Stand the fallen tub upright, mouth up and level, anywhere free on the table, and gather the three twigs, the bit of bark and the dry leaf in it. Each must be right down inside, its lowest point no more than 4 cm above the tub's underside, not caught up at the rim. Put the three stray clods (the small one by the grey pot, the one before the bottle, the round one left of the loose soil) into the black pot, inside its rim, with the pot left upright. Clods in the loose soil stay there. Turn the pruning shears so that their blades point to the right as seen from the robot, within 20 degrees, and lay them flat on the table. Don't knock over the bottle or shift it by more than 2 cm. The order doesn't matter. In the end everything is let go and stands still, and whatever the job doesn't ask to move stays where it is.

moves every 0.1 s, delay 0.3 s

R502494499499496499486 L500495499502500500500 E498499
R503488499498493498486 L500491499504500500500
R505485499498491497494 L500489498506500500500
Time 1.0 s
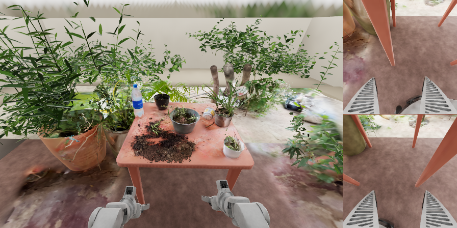C533 R559712349500585553600500501119e550610227 L451717341502588548600499498119e436610225 E500533

R506484501498491497500 L500489497506500500500
R506489501499494497500 L500493497504500500500
R505488502499495497486 L500493498503500500500
R503486499498493498486 L500490498504500500500
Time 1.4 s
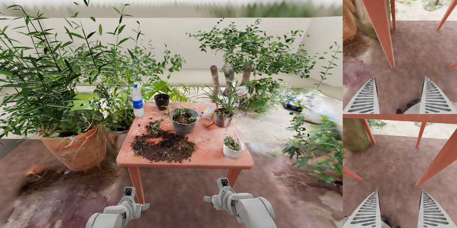C533 R560708348496587550600499510104e555611227 L451714341502585553600499498119e436609221 E500533

R506483501498492497493 L500488498505500500500
R507483501499493497500 L500489497505500500500
R504488501500495498500 L500493498
R504489500499495498486 L500493498503500501500
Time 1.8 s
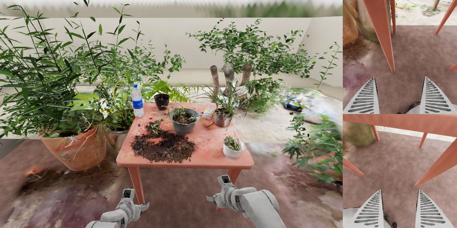C533 R561704347494588547598497519089e561611228 L451711340502582557600499498119e436608216 E500533

R503487499498494498486 L500489499504500501500
R505484501498493497494 L499488497504500500500
R504484500499493498500 L499489497504500500500
R502488501499495499500 L499493498503500500500
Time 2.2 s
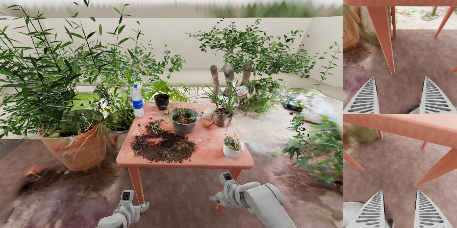C533 R563699346493589545596494526077e568611229 L452707339502579561600499498119e436606211 E500533

R502489500499495499486 L500492498503500500500
R501486499499494498486 L500489499504500500500
R503484499498493498494 L500488498504500500500
R503484499498493498500 L500489497504500500500
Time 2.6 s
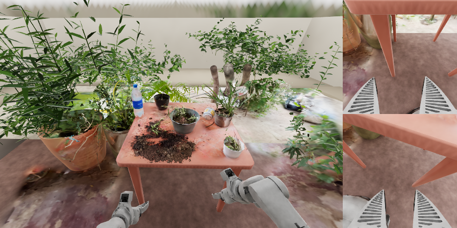C533 R565694346492590543594492534071e575610232 L452704338502576565600499498119e436605207 E500533

R504488501499496498500 L500492498503500500500
R502489500499496499486 L500492498503500500500
R501487499499494499486 L500489499504500500500
R503484499498493498493 L500488498504499501500
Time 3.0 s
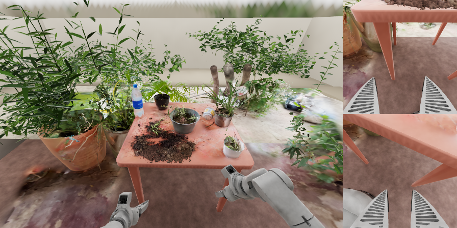C533 R566689346491591540590491542060e583608235 L452700338502573569600499498119e436603203 E500533

R504484498498493497500 L500489497504499501500
R508488501499496496500e540478522 L500492498
R512486503499496496491e533479520 L499492498503500500500
R512484504499495497491 L499489499504500500500
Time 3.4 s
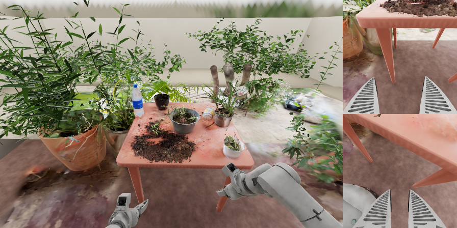C533 R565685344487592537587492549044e591605238 L452696337502569572600499499119e436602199 E500533

R509483504499494497500 L500488498504500500500
R504484500499494498500 L500488498504500500500
R506487502500496498500 L500492498
R504488499499496498500e517483511 L500492498503500500500
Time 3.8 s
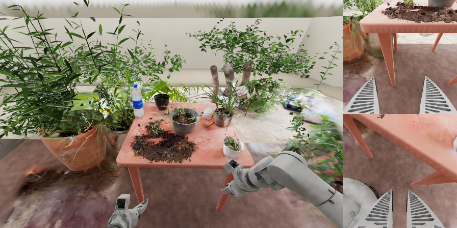C533 R568680344488593534583490555035e604597244 L452692336502566575600499499119e436600196 E500533

R502487497498494498500e519479514 L500489499504500500500
R508482504500494497500 L500488498504500500500
R506482503500494498500 L500488497504500500500
R502488501499496499500 L500492498
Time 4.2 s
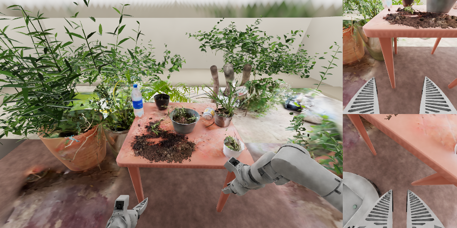C533 R569676343488594531579490561035e610591248 L452689336502563578600499499119e436598193 E500533

R502488501499496499500e515478511 L500492498502500501500
R502486498498495499500e518473512 L500489499503500501500
R510480506500494497500 L500487498504500500500
R507480505500494498500 L500488498504500500500
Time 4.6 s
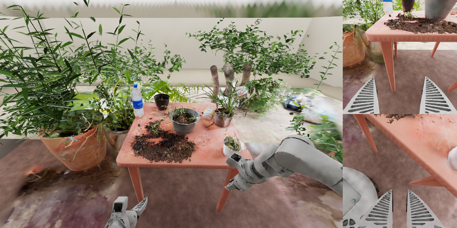C533 R570671342488595529574489566035e615584252 L452685335502560580600499499119e436596190 E500533

R505486505501496499500 L500492498
R505487504501496498500 L500492498503500500500
R504486500499495498500 L500489499504500500500
R506483502499494498500e510477509 L500489497504500500500
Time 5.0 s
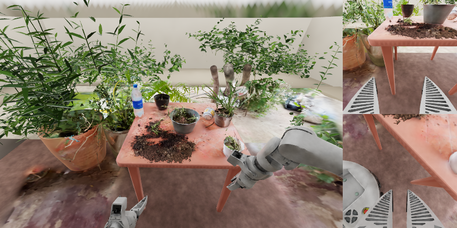C533 R572666342488596525569490572035e621576256 L452681334501556583600499499119e436595188 E500533

R508482503500494497500e510476508 L500489497504500501500
R505483507501497498500 L500492498
R503485505501497499500 L500492498502500500500
R505486500499495499500 L500489498503500500500
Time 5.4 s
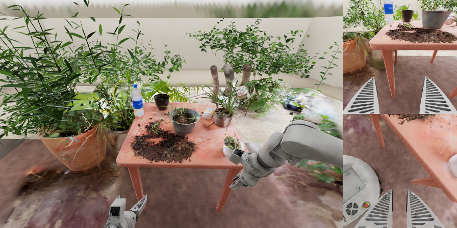C533 R573662340489597522563490577035e623570258 L452677334501552585600499499119e436593186 E500533

R506484501499494498500 L500487498504500500500
R505481504500494498500 L500488498504500500500
R503486503501496498500 L500492498
R504486503501496498500 L501492498502500500500
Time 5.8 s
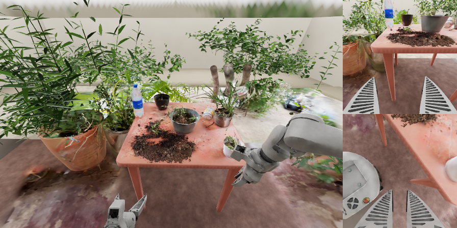C533 R575657340489597520558490581035e625565260 L452674333501549587600499499119e436592184 E500533

R505486500499495498500 L501489498503500500500
R506483502499495498500 L500487498504500500500
R504482504500495499500 L500488498504500501500
R503487503500496499500 L500492498
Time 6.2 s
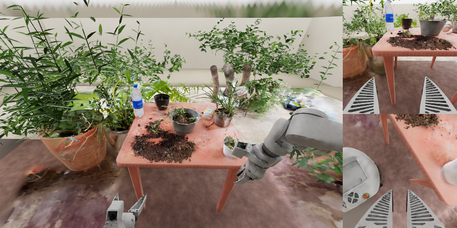C533 R576652340490598518552490585035e627561261 L452671332501546589600499499119e436590182 E500533

R504487502500496499500 L500492498503500500500
R503485501500495499500 L500489498504500500500
R504483502500494498500 L500489497503500500500
R504483501499494498500 L500489496503500500500
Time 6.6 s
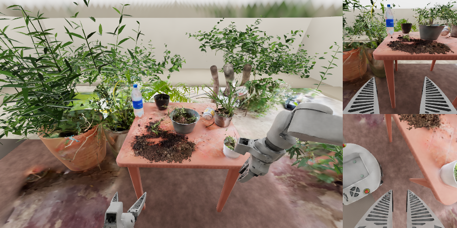C533 R577647339490598515547491588035e627557262 L453667332501542591600499499119e436589180 E500533

R503487502500496499500 L500491498
R503487503501496499500 L500492498503500500500
R504486500500495498500 L500490498503500500500
R504484500499494498500 L500489497503500500500
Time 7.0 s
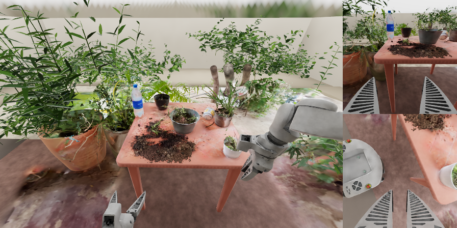C533 R579642339491599513540492591035e628554263 L453663331501538592600499499119e436587179 E500533

R504483501499494498500 L500488498504500500500
R503488502500496499500 L500491499503500500500
R504488502500497499500 L500492498502500501500
R505487500499496499500 L501490497503500501500
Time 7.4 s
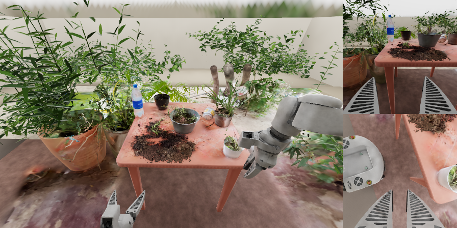C533 R580637338492599510533493594035e629552263 L453659330501534594600499499119e436586178 E500533

R505484501499495498500 L501487497504500500500
R505484501499494498500 L500488497504500500500
R503489501500496499500 L500492498
R504489501500496499500e502490499 L500493498502500500500
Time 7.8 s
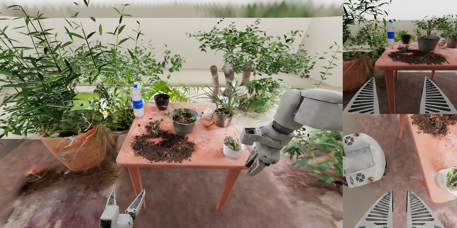C533 R581632338493599508528494596035e629550263 L453655330501531595600499499119e436585177 E500533

R505487499499495498500e502485500 L500490497503500500500
R505478505501495498500 L500488497504500500500
R505475509502495498500 L500489497503500500500
R503478511503496499500 L500493498
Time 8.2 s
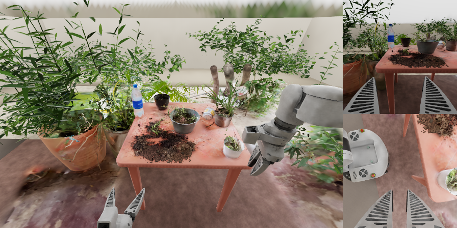C533 R583629335495600504521497598035e629548264 L453652329501527596600499499119e436584176 E500533

R502475513504496500500 L500491498503500500500
R503482503500496499500 L501489498504499500500
R503477506501495499500 L501489497504499500500
R503469514503494499500 L501489497503500500500
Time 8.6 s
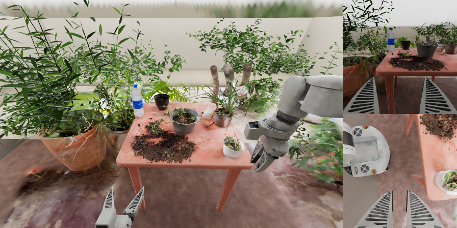C533 R584624336497600503515497599035e630540264 L453648328501524597600499499119e436583175 E500533

R501478510502496500500 L500492498
R502477511503496499500 L500491498502500501500
R502483502500495499500 L500489498504500501500
R502478504501495499500 L500487497504500500500
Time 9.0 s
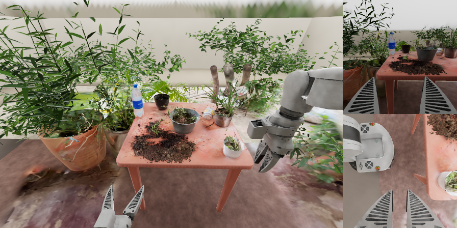C533 R586619334498600500509500600035e630533264 L453644327501519598600499499119e436582174 E500533

R503477506501495498500 L500488497503500500500
R502483505501496499500 L500492498
R501490505 L500496499
R499497501e500492499 L500497500
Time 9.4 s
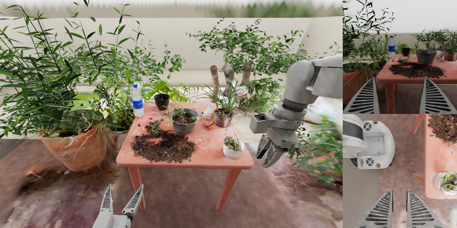C533 R587614334500600500503500600035e630526264 L453640327501515599600499499119e436581174 E500533

Re499494500 L500497500
R500496502
hold
hold
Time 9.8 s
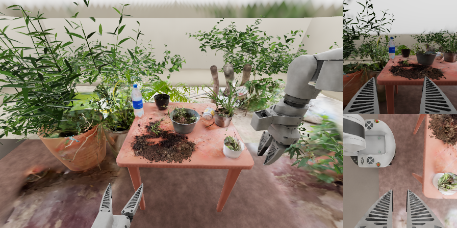C533 R588611335501600500500500600035e630522264 L453639326501515599600499499119e436581173 E500533

B504498504
B509495507
B513493511
B517491512
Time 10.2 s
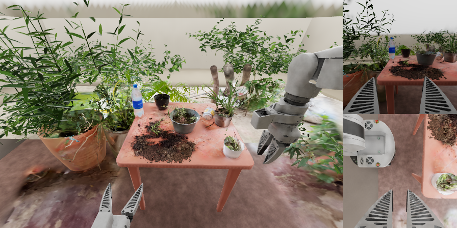C533 R588610336500600501500499600035e630521265 L453639326501514599600499499119e436581173 E500533

B519490513
B520489513
B520489513
B520489513
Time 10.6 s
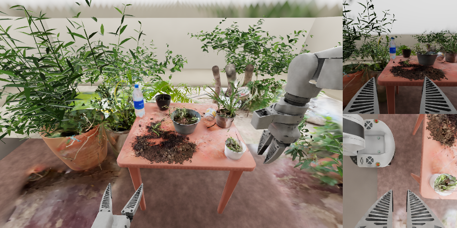C533 R589609341501600501500499600035e630520269 L454638332501514599600499499119e436580178 E500533

B520489514
B520489514
B521489514
B521489513
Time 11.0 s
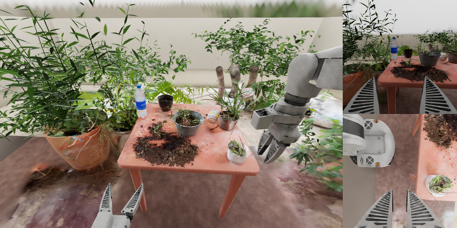C533 R594612342501600501499499600035e636523271 L459640332500514599600499500119e443582179 E500533

B521489513
B520489513
B520489513
B520489513
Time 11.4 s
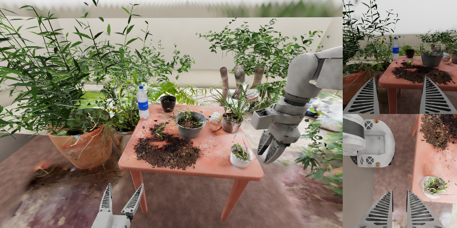C532 R589607341500600501500499600035e631518269 L454636332501514599600499499119e437577179 E500533

B520489513
B520489514
B520488514
B520488514
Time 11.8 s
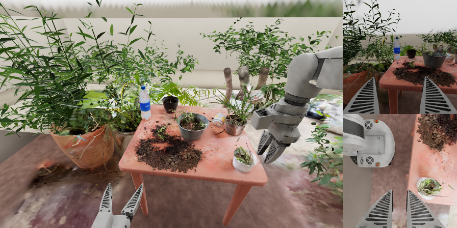C533 R591609341500600501499499600035e634520270 L456637331500514599600499501119e441579177 E500533

B520488513
B520489513
B520489513
B520489514
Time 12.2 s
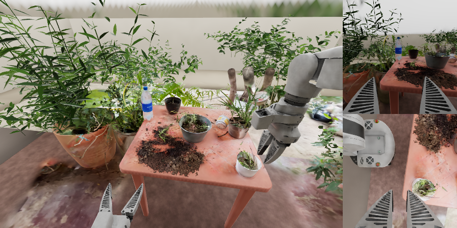C533 R589609340500600501500499600035e630520268 L454637331501514599600499499119e437579177 E500533

B520489514
B520488514
B520488513
B520488513
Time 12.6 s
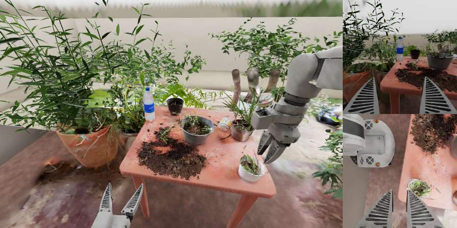C533 R586610336500600501499499600035e628521265 L451639326500514599600499500119e435581172 E500533

B520489513
B520489513
B520489514
B520489514
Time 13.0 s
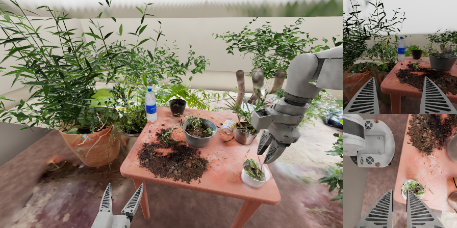C533 R587614338500600501499499600035e629525266 L452643328500514599600499500119e436584174 E500533

B520488513
B520488513
B520488513
B520488513
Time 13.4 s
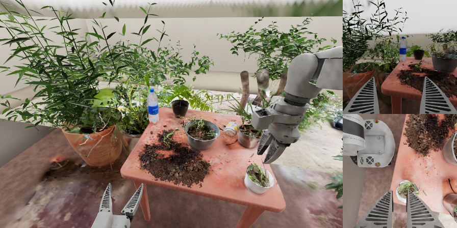C533 R588609339500600501499499600035e630519268 L453637329500514599600499500119e437579175 E500533

B520489514
B520489513
B520489513
B520488513
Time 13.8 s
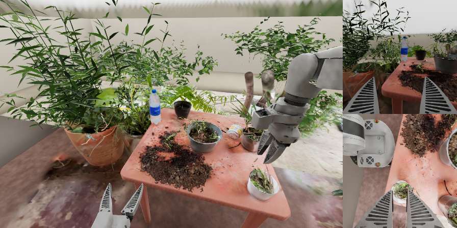C533 R589607344500600501499500600035e631518273 L454635334500514599600499500119e439577180 E500533

B520488513
B520488514
B520488514
B520488514
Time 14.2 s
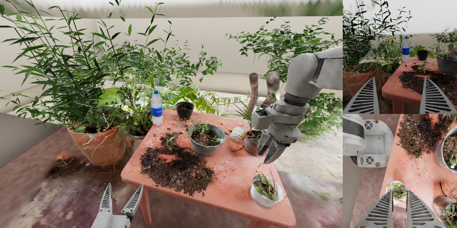C533 R587609339500600500500500600035e629519267 L452637329500514599600499500119e435579175 E500533

B520489514
B519489513
B519489513
B519488513
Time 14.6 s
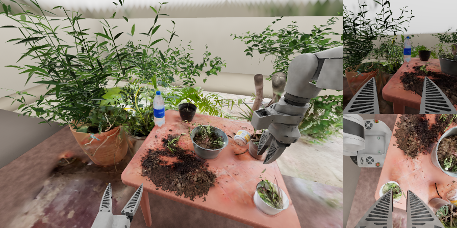C533 R589608340500600501498500600035e632519269 L454636328499514599600499501119e439578174 E500533

B519488513
B520488513
B520488513
B520488513
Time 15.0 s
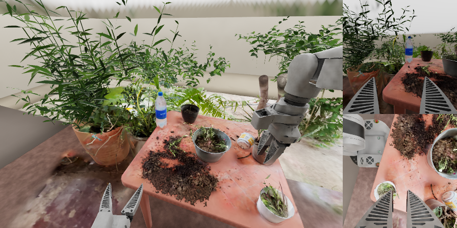C532 R589608338500600500502500600035e629518266 L454636332503514599600499497119e433578179 E500533

B520489513
B519489514
B519489513
B519488514
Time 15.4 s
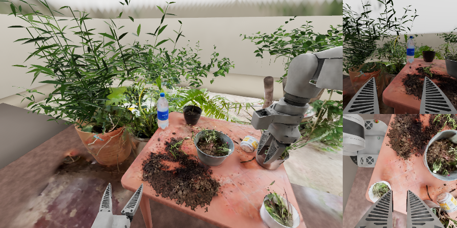C533 R585608341500600500499500600035e628519270 L450636330499514599600499501119e435578177 E500533

B519488514
B520488514
B520488513
B520488513
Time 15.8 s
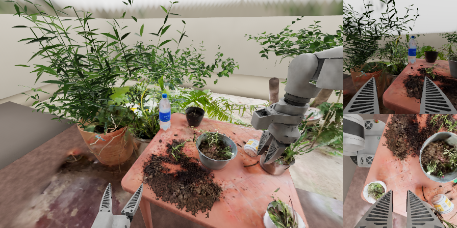C533 R588610342500600501497500600035e631521271 L453638329498514599600499502119e440580175 E500533

B520488513
B519488513
B519488514
B519488514
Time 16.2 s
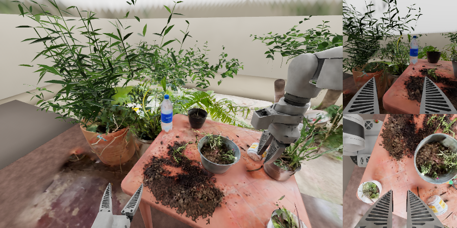C533 R588609340500600500499500600035e630520269 L453637330500514599600499500119e437579176 E500533

B519489514
B519489513
B519489513
B519488513
